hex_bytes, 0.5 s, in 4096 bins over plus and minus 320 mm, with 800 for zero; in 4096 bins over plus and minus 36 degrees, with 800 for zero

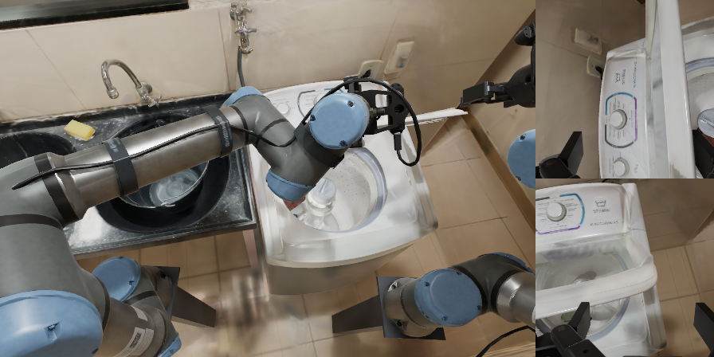R 462 490 456, 0 87 49, 100 1 -1, 88. L 205 528 470, 37 66 65, 13 66 -74, 88. Camera 925, -1 87 48, 100 1 0

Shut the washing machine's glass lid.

80080080080080080000080B8A67E886B7FE83D000
